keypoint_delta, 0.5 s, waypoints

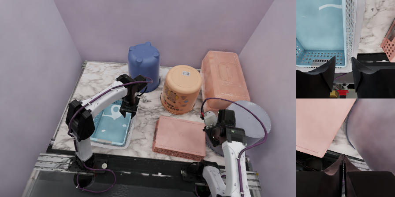R 347 790 257, 6 94 35, 90 -20 38, 0. L -90 786 393, -4 100 2, 98 4 -18, 35. Camera 939, 2 84 54, 100 -2 0

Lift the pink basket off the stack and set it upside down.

R505509500505504489513501493 L499500501495499500504499498
